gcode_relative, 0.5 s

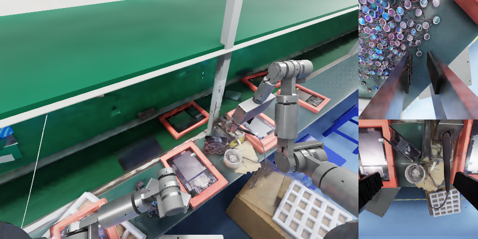R 577 -285 267, 12 8 -99, 54 -84 0, 96. L 304 38 46, 0 0 -100, -39 -92 0, 19. Base. Camera 61 0 842, 69 0 -72, 0 -100 1

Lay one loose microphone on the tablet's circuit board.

T2 G91 G1 X-0.2 Y0.6 Z-14.7 A-0.1 B-0.3 C10.6 S17.7
